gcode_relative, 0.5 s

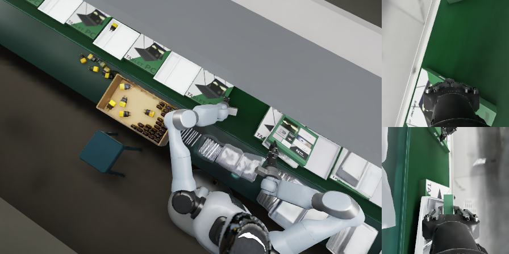R 529 -107 134, 89 19 -42, 43 -1 90, 32. L 671 283 29, 62 2 -79, -75 -30 -59, 0. Camera 137 264 1368, 17 10 -98, 53 -85 0

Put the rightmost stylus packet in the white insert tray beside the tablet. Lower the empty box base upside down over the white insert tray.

T1 G91 G1 X-8.1 Y0.8 Z-23.9 A-2.3 B2.5 C0.4 S42.8
T2 G91 G1 X-0.7 Y-17.3 Z23.1 A0.0 B0.4 C0.0 S48.6
